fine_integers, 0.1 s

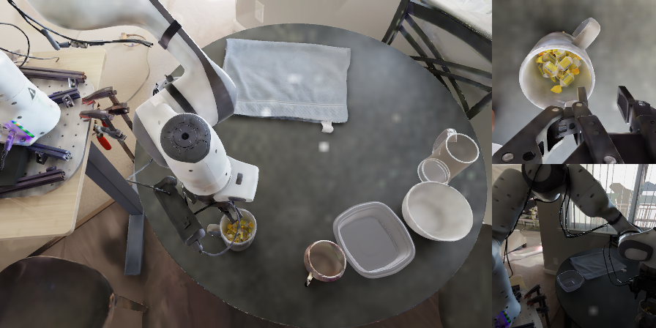R 555 -336 145, 11 5 -99, -50 86 -1, 36. Camera 586 -590 849, 3 45 -89, 100 -7 0
55507,-33551,14459,-7883,29122,318,3608

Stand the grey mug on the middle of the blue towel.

55883,-34013,11637,-7862,29123,202,3614
